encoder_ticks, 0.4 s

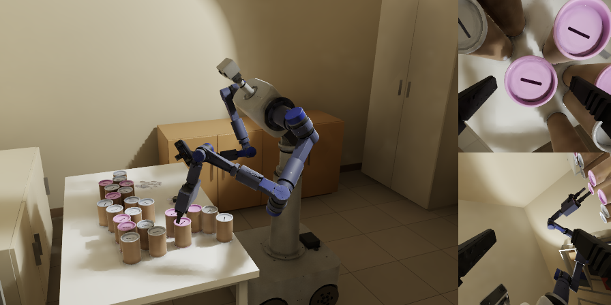R joints -61 110 92 -103 98 73 22, 567 -37 240, 41 82 40, -37 55 -74, 82. L joints -11 55 -45 -93 -60 95 -5, 679 423 134, 23 -17 -96, -57 -82 1, 82. Base. Camera 993 1877 949, -32 -88 -34, -94 34 0
1357,3297,3096,875,3165,2884,2303,82,1927,2669,1536,995,1370,3126,1988,82,0,0,2048

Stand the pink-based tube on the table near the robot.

1357,3297,3096,875,3165,2884,2303,82,1948,2665,1541,1005,1382,3100,1999,82,0,0,2048
